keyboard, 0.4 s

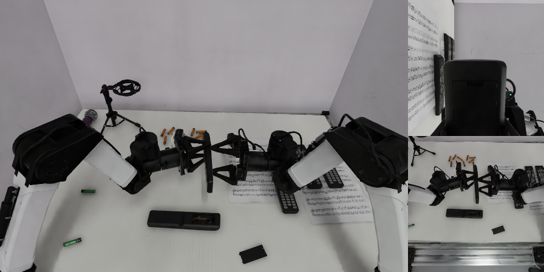R 39 520 499, -100 -1 1, 1 -100 0, 93. L 15 533 554, 94 1 33, 1 -100 1, 48. Camera 670, 1 65 76, 100 -2 0

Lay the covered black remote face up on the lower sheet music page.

R> a4 f4 s3 L> x11
